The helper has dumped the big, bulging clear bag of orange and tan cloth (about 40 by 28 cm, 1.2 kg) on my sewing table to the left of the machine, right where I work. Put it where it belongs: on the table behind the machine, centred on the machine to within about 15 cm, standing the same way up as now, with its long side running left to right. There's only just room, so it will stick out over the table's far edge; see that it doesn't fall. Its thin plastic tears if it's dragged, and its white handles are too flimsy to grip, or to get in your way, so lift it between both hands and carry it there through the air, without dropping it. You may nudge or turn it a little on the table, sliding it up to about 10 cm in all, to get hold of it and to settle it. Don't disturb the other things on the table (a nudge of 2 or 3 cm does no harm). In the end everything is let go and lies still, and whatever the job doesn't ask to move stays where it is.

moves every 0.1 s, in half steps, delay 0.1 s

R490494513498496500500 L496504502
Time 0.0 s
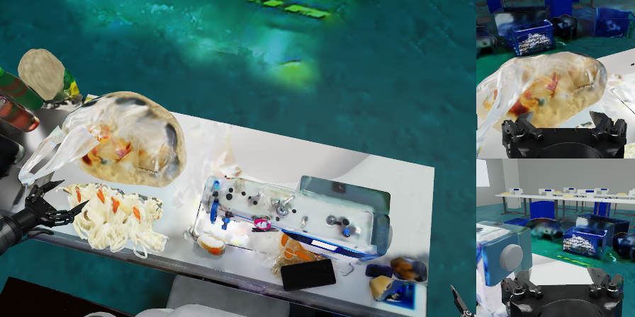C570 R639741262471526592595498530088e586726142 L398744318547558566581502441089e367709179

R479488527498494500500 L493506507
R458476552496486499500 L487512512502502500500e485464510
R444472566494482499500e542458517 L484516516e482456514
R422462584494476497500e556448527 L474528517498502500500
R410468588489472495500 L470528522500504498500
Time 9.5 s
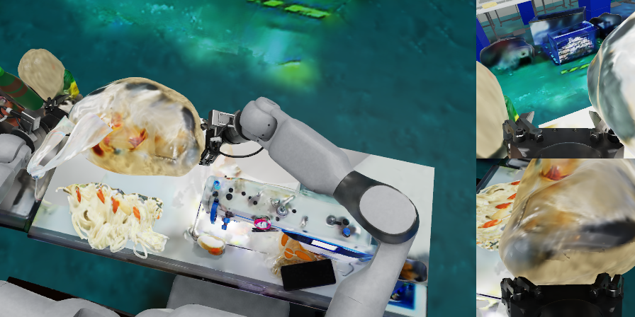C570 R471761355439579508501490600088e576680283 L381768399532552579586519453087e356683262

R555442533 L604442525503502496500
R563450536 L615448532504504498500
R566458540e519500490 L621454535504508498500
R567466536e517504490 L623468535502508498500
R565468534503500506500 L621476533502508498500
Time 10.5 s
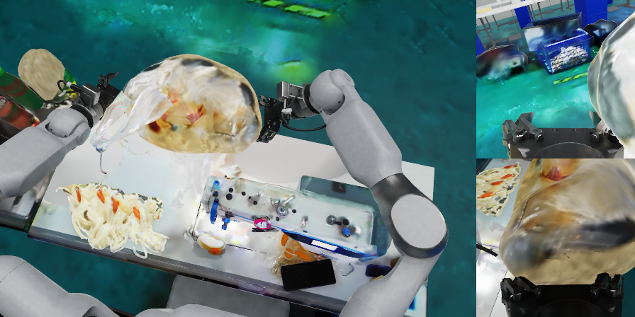C570 R512752368439579509502490600088e587679276 L422760413532552579586519453087e369674281

R573488503 L627486500501508496500
R574490497 L630490492501508496500
R574494493502500504500 L628492488502508498500
R573496491 L627494484502506498500
R573496491 L627494480503506496500
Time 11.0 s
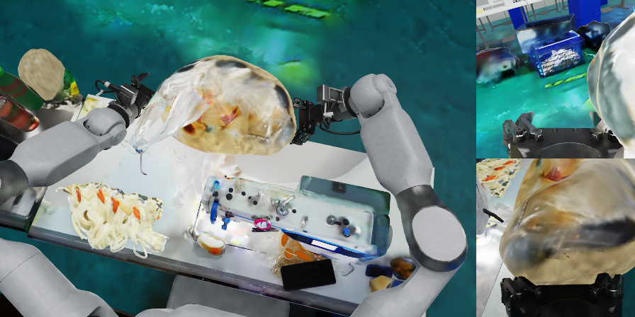C570 R535753366439578510503490599088e594680270 L446761413533552579586519452087e378673291

R573498489 L626496474503506496500
R573500487 L624498472501506496500
R573506487502496502500 L623502468501506496500
R571508487e505502493 L619504467501504496500
R567518488502496504500e504506498 L614516461
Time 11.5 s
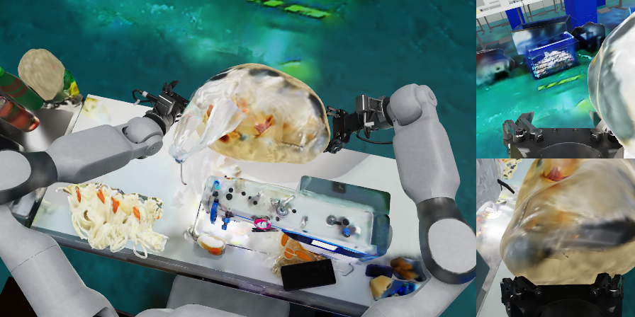C570 R558757361439578509502490599088e600683265 L469765408532552579586519453087e388674300

R569522485502496504500 L616520459503504496500
R557536487504496503500 L602536459
R547548488504496503500 L594548460501504496500
R524552495 L571552469
R510550499 L556548477501502496500
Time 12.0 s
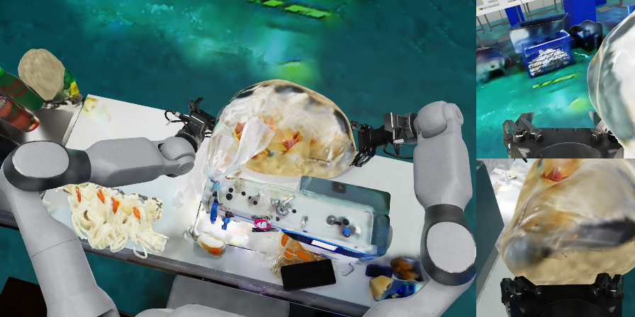C570 R577769355439579508500490599088e602689264 L487777399531551580587519454087e400681308

R491536507 L539534487
R485528510e484512518 L533526492501504496500
R482518514e482508518 L528514497501504496500
R483514512 L528510497501504496500
R485512512 L528506498503506496500
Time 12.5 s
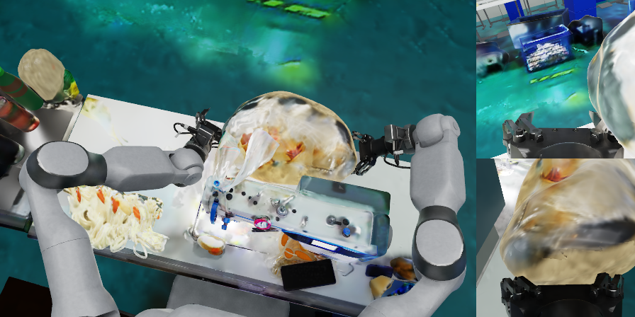C570 R580780353438578508500490600088e600694266 L490789397530552580587519455087e405688311

R486512514 L522504501503506496500
R484502514 L520498501503504496500
R481492512 L518492500
R481490510 L518490498
R481490510 L516490498
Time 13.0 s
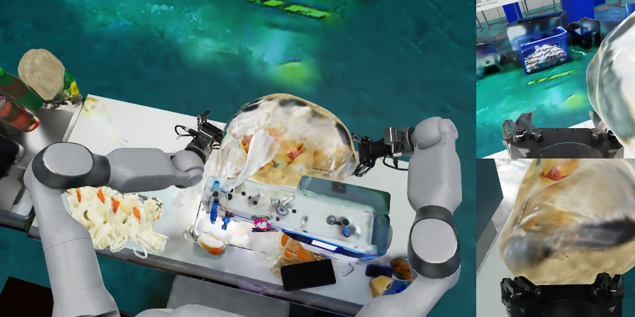C570 R580784354438578508500490599088e599696267 L491791397531551580587518454087e406691311

R483490510 L516490498
R483490510 L518490498
R483490510 L516490498
R483490510 L516490498
R483490510 L516490498
R483490510 L516490498
R483490510 L516490498
R483490510 L516490498
R483490510 L516490498
R483490510 L516490498
R497490506 L504490500
R509490505504498500500 L492490503
R531486502505498495500 L467484508
R552482496507500491500 L445480515
R565458492508502487500 L437458516
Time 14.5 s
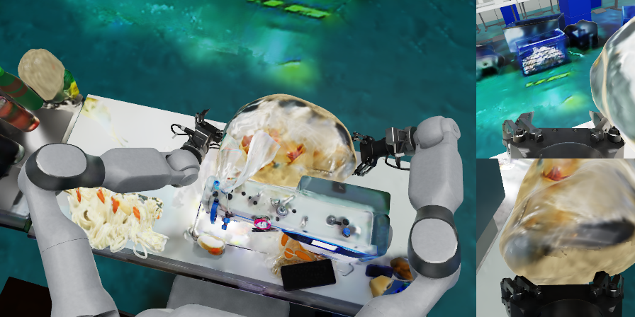C570 R583782354439579509498487599088e600695266 L488789398534550580586517453088e402689310

R565438486510502483500 L437440514
R545412492510500485500 L451410512
R531402490508498487500 L459400509
R527406491506498487500 L469400508
R527408493507500489500 L471402508
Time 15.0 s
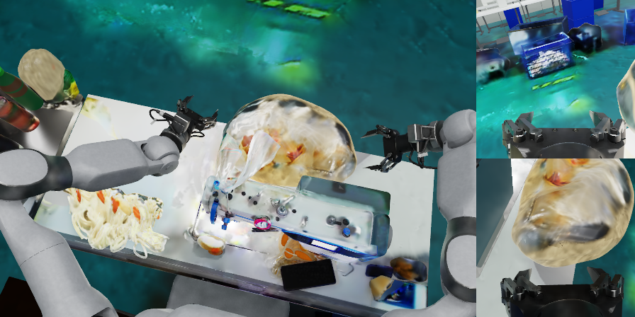C570 R595763352449585516496479598088e607681256 L477771400533550580586518453088e390680302

R525424493503500492500 L474418505
R523436493503500494500 L478428505
R520456496 L482452502
R518466496e495470493 L484462504
R512484497e494478499 L488484501
